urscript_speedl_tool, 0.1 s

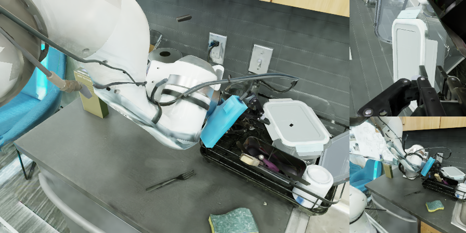R 235 504 543, 87 48 5, -48 88 -3, 20. Camera 695, 0 66 75, 100 0 0

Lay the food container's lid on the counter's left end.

speedl(in_tool([-0.001, -0.008, 0.016, -0.03, -0.03, -0.01]), a=5)
rq_move(197)
